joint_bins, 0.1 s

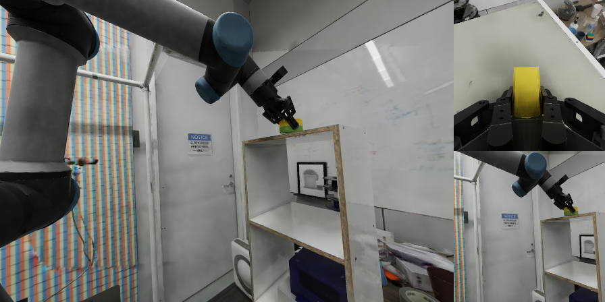R joints -201 -82 102 -149 -91 2, 663 -112 334, 59 -24 -77, -39 -92 -1, 30. Camera 215 -374 244, 58 81 4, 81 -58 -6

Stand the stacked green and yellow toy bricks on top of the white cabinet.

128 128 128 127 128 128 1
